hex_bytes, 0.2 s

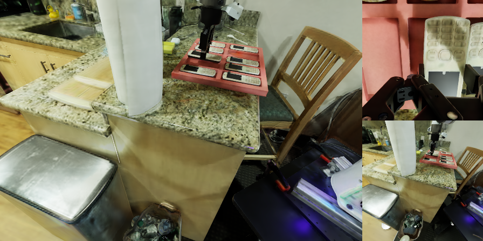R 109 272 708, -3 100 0, -32 -1 -95, 55. Camera 335, 4 66 75, 100 -6 0

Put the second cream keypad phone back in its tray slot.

7F77F8869805814802D5A
